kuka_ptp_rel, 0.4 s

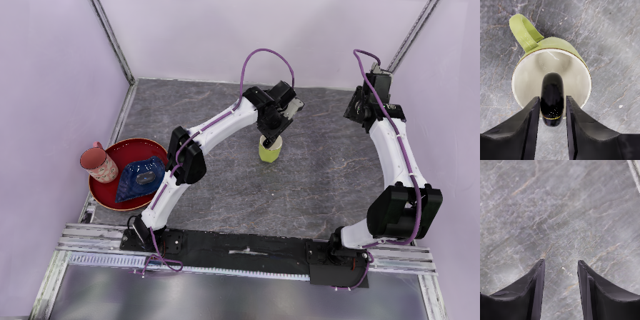R joints -2 85 79 -36 13 14, 405 -341 235, 74 -23 -63, -34 -94 -4, 30. L joints -47 133 133 -64 -1 -1, 357 -75 142, 31 -33 -89, -72 -69 0, 22. Camera -191 6 919, 50 3 -87, 7 -100 1

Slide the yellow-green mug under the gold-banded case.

R: GRIP(30.4)
L: PTP_REL {A1 0.09, A2 1.85, A3 -3.16, A4 3.21, A5 0.31, A6 -0.04}
L: GRIP(0.0)
